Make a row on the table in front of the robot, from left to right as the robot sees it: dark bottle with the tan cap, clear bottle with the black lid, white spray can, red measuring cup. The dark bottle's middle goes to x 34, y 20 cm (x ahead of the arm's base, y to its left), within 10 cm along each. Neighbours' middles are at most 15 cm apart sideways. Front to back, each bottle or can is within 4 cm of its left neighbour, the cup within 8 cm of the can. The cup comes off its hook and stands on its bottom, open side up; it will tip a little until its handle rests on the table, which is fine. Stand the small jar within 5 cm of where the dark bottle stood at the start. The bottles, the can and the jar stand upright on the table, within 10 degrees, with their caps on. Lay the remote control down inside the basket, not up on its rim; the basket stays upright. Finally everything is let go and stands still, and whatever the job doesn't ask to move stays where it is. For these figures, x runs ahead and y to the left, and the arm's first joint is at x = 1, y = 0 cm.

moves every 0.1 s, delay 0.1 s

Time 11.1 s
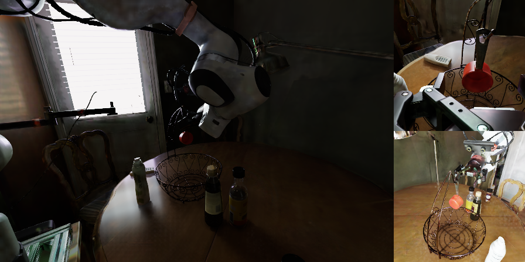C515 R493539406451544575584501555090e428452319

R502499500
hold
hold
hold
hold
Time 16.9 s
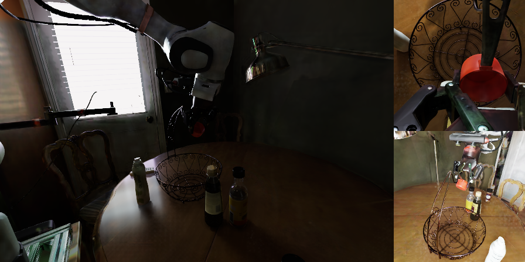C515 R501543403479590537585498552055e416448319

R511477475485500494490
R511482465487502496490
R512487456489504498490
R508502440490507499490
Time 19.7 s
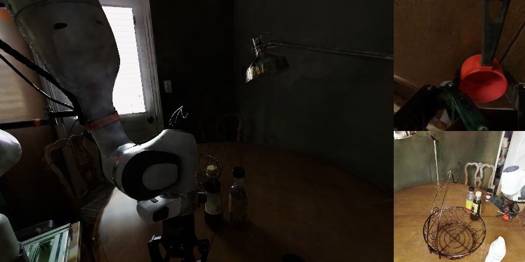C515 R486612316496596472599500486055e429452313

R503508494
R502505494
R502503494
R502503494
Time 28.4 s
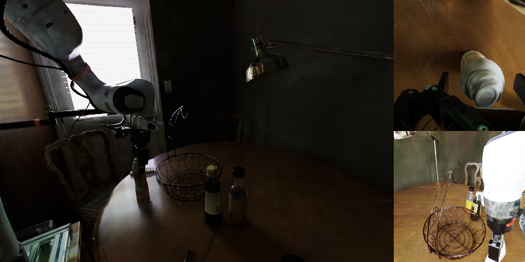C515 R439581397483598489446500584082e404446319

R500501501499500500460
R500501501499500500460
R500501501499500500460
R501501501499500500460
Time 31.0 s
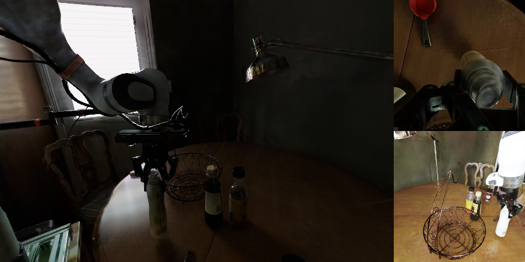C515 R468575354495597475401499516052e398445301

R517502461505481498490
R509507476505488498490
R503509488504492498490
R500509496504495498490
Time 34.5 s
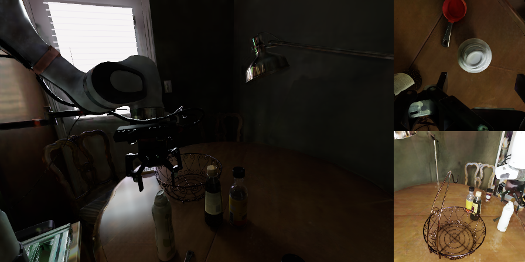C515 R470568349506597478401503483084e390447290

R452491549488467498500
R453508546487468496500
R455520543486468495500
R460530543486468493500
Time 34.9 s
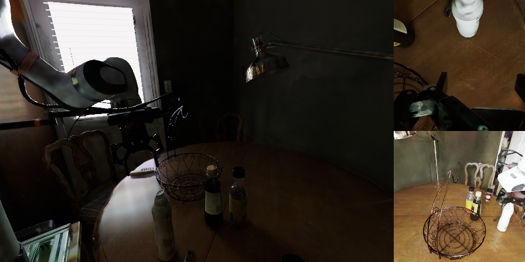C515 R456565364519595474413504451084e389447290

R465537547487469492500
R470543551489470492500
R473548555490472492500
R480552560492473491500
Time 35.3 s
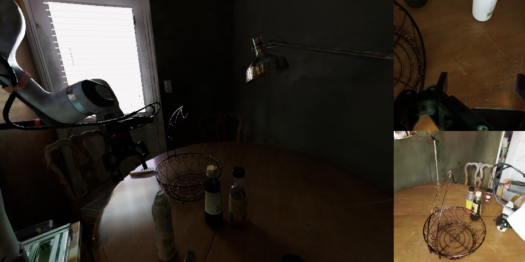C515 R444575376537589473435503424084e393446302

R484554565493475491500
R487556570494476492500
R489556573495477492500
R490551579497477492500
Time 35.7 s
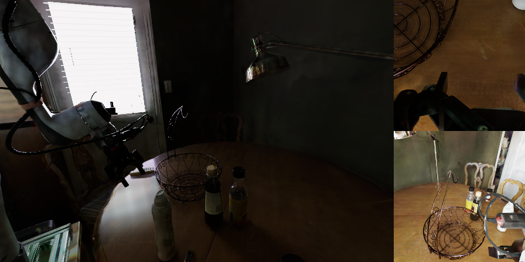C515 R439591393553583482465502406084e400448325

R489547584498477491500
R487536589500477491500
R486527592502477491500
R481517591503479492500
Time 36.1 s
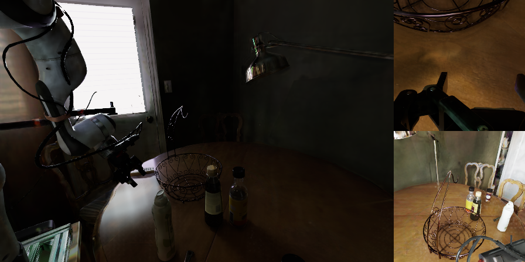C515 R435602415561579497493502400084e406455345

R475510589504480492500
R469505583504482493500
R464502577503483494500
R466501567502486495500
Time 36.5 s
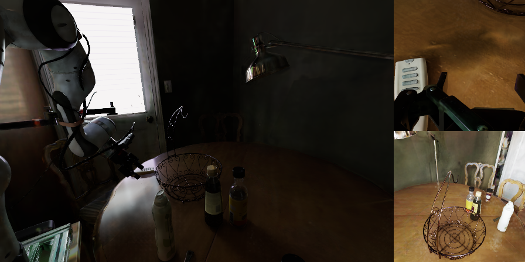C515 R425604437563577514515506401084e406462355

R469501559502488496500
R476501548501491496500
R481502540501493496500
R490502528500496496500
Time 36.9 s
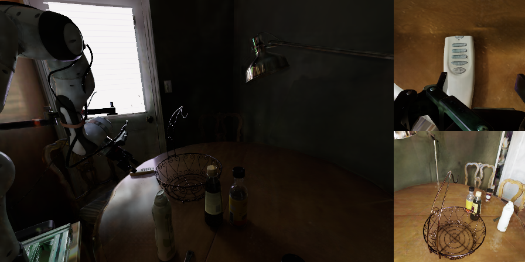C515 R416604450561576523527508404084e404466360

R496501520500499496500
R501500514500500496500
R503500512500501497500
R503499511501501497500
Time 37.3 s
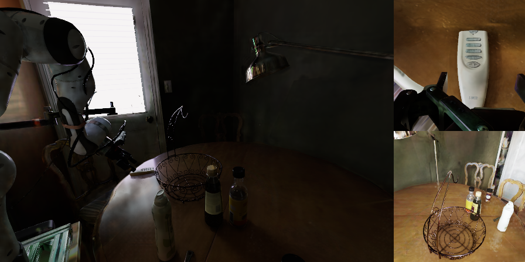C515 R414604452560576524529507405084e404467362

R503499510501501497500
R502500509500501497500
R500501506
R499501504
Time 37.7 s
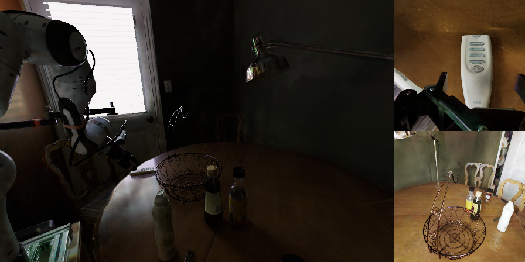C515 R415604455562574524528507404084e404468363

hold
hold
R501499498
R501499498
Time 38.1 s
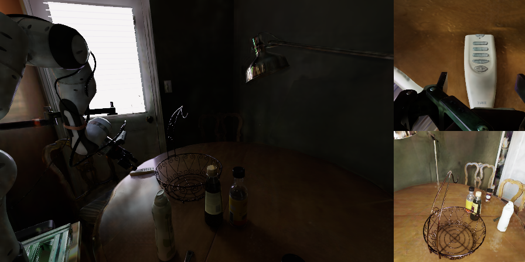C515 R415605455563574524528507404084e404469364

R501499498
R501499498
R501499498
R501499498
R501499498
R501499498
R501499498
R501499498
R501499498
R501499498
R500499498
R500499498
R505507498499500503500
R509514499499500506500
R514523502499499507500
R517530505499499507500
R515531508499499505500
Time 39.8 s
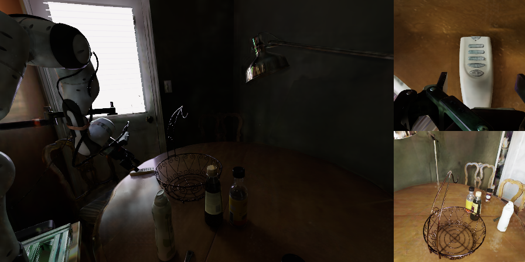C515 R419607454560577522527506404084e406470364

R511530510500498504500
R503523513501497503500
R499516514501497502500
R496511513502498502500
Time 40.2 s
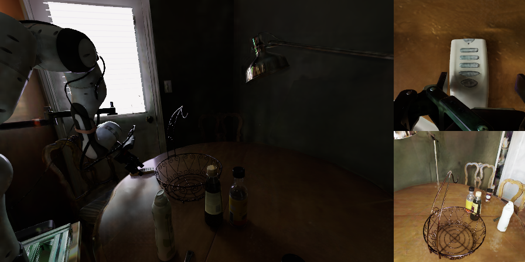C515 R423612453559578520527505404084e408472366

R496509513502498502500
R496508512502498502500
R496509512502498502500
R497509510
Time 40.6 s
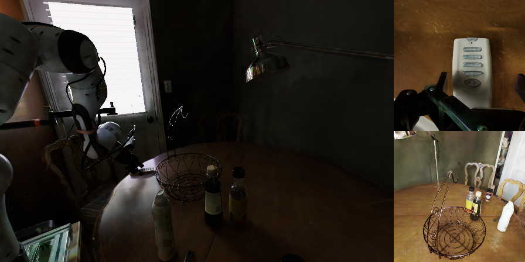C515 R422613455558578522528506404084e409473367

R499507506
R500505503
R500501501
hold
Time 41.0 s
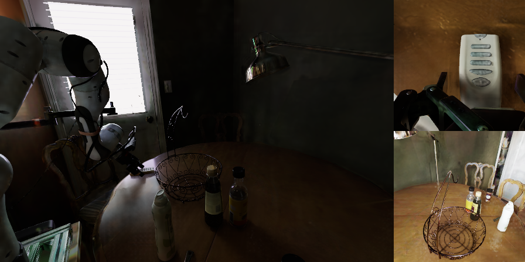C515 R422615457557579523529506404084e409475368

R499498500
R499498499
R500498499
R499498499
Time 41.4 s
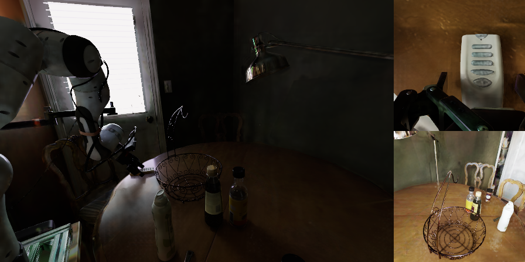C515 R422615457557579523528507404084e409475368

R499498499
R499498499
R499498499
R499498499
R500498499
R500498498
R500498498
R500498498
R500498498
R501498498
R501499498
R501499498
R501500498
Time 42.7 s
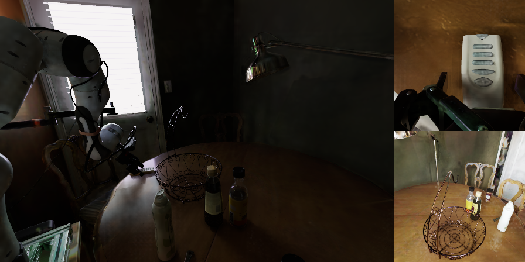C515 R422615457557579523528508404084e409475368

R501500498
hold
hold
hold
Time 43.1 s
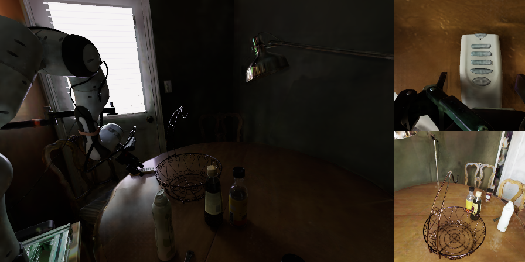C515 R422615457557579523528507404084e409475368

hold
R501500500500500500460
R501500500500500500460
R501500500500500500460
R501500500500500500460
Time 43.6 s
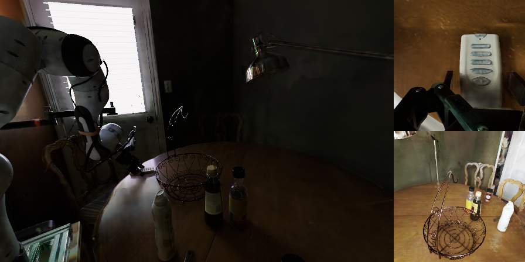C515 R422615457557579523528507404062e409475368

R501500500500500500460
R500500500500500500460
R500500500500500500460
R500500500500500500460
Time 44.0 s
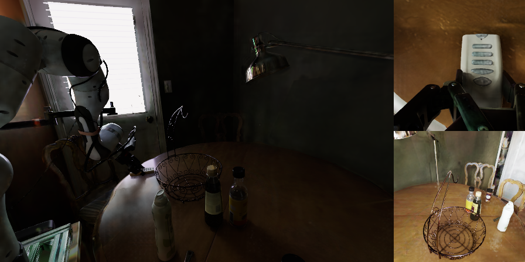C515 R422615457557579523528507404049e409474368

R500500500500500500460
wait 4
R503489497500497500490
R506478493501493500490
R513464484502484500490
R519455475503477501490
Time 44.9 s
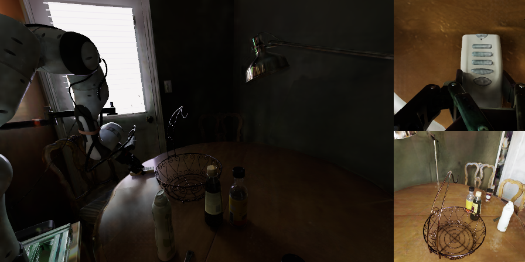C515 R423613456557578526532508405049e409472365

R524447465503474501490
R526443458503475501490
R524438455502478501490
R521435454501482500490
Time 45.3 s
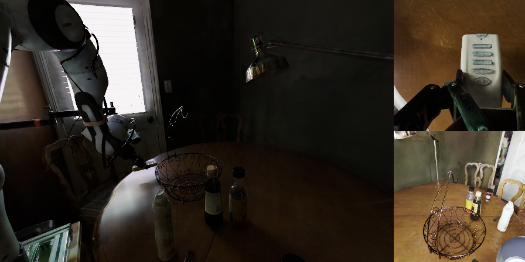C515 R430600449548577542554512417049e411461352

R522435455501486500490
R525437456501488499490
R534444456500491498490
R543450456499494498490
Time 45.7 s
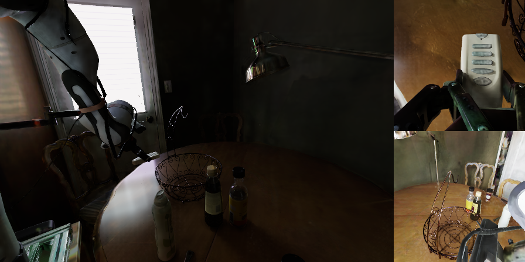C515 R438583436541578548564514424049e409451333

R552463459498498498490
R558473463498500499490
R562488468497502500490
R564499473496503500490
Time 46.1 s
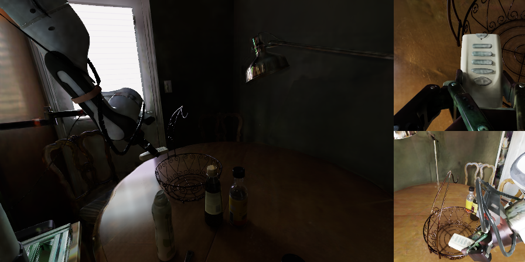C515 R454573423541578547564513424049e406447321

R564514479494504501490
R562525486493505502490
R557540492492507503490
R553552497492508504490
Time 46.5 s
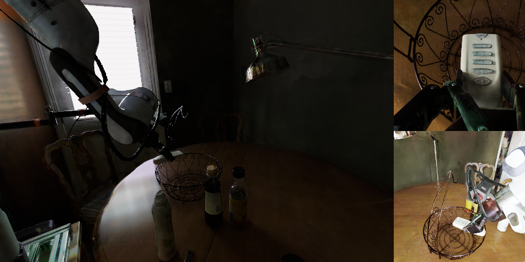C515 R472575411545580540557509418049e411448321

R544563500491508504490
R538570502490509504490
R531568506491508503490
R527564509493507503490
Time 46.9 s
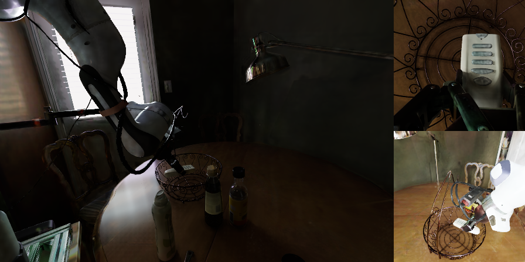C515 R482591406545585528548504412049e421453330

R524552513495504501490
R522542515498503501490
R519531516
R516523516
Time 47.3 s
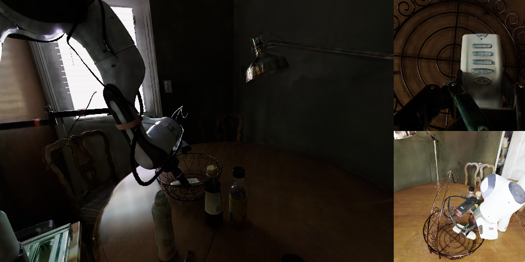C515 R487606406544588521543500410049e430460340

R513515515
R511509514
R509506513
R508504512
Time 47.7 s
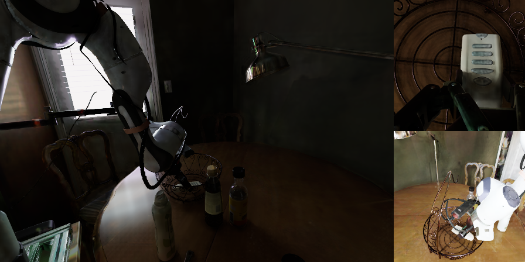C515 R489609407543588520542500409049e433462342

R507504511
R507504511
R506505509
R504505506
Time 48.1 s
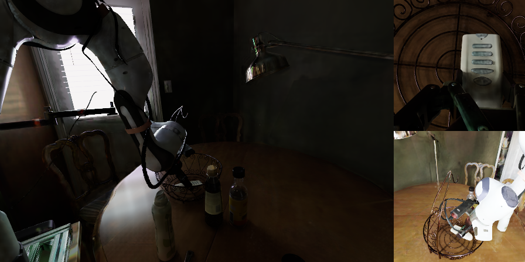C515 R490609408544587521543500410049e433463342

R503504503
R501501501
hold
hold
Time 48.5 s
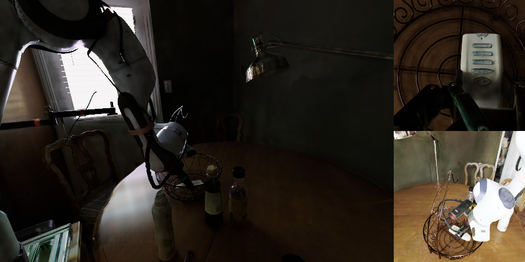C515 R491610410544587521543500410049e435464343

hold
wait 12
R499499499499500500520
R498499498499500500520
R498497498499499500520
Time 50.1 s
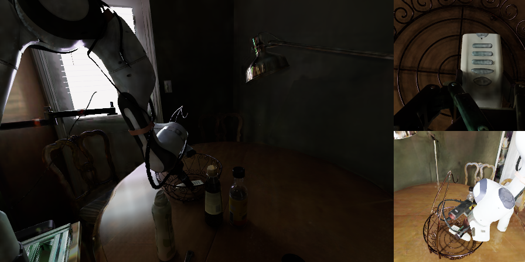C515 R490610410544587521542501409056e435464343

R498495499500499499513
R494483497
R489472495
R483453489
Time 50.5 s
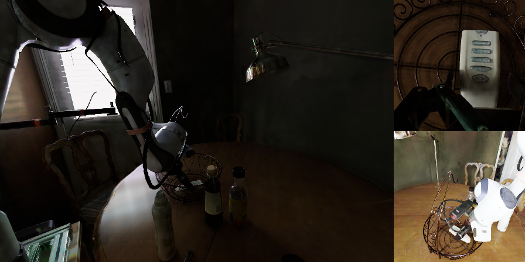C515 R489609409544587521542500409069e433463342

R478437483
R482423472
R485415463
R495415452
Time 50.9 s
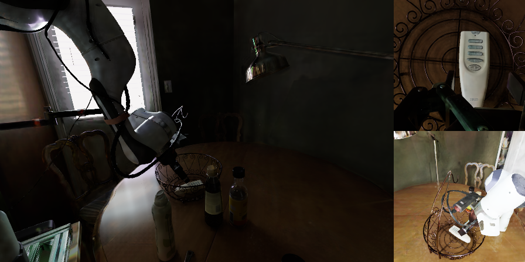C515 R485595405544587520542500409069e423454332

R501417445
R509430442499508505500
R513442442497517509500
R516455449496527516500
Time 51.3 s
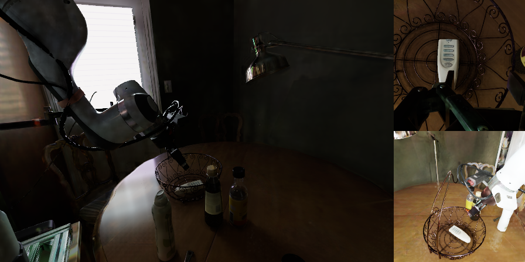C515 R489571388543589515534499406069e406446310

R518463459496533520500
R526470470499536522500
R536473478500538522500
R544478485501536521500
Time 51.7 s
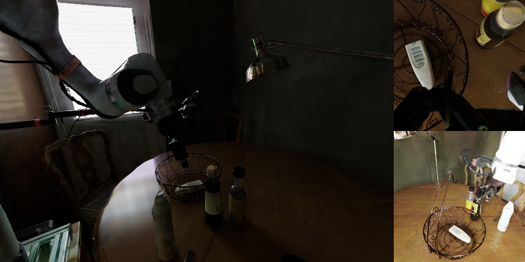C515 R492562374525597500496501400069e401445300

R549481490502535519500
R550487494502529516500
R550490496501525513500
R545494498500518509500
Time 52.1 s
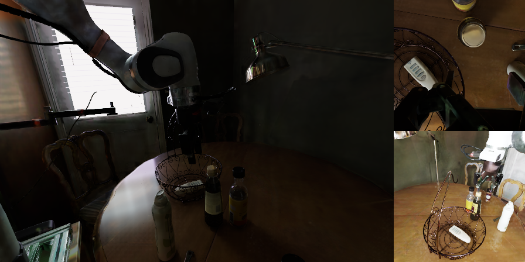C515 R500557369507600500468502405069e405446303

R541496498500514506500
R532498501499508503500
R524498502499504501500
R519497503
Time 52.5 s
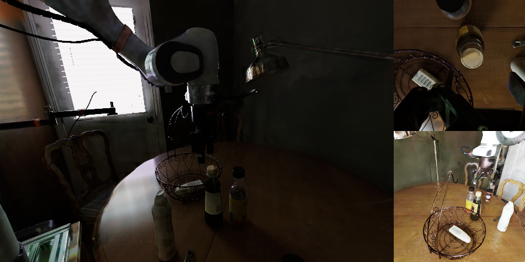C515 R507557367500600501455501411069e411446309

R516496503
R515495502
R515495502
R513496502
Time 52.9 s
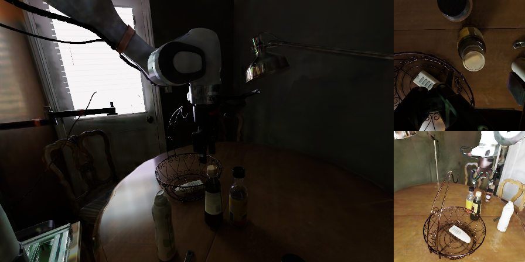C515 R509557368500600501454501411069e412447311

R510498501
R506500501
R502500500
hold
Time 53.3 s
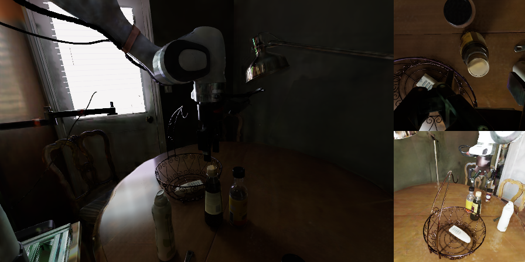C515 R511556368500600500454500411069e413447313

hold
R498499499
R498499499
R498499500
R498499500
R498499500
R498499500
R498499500
R498499500
R498499500
R498499500
R498500500
R498501500
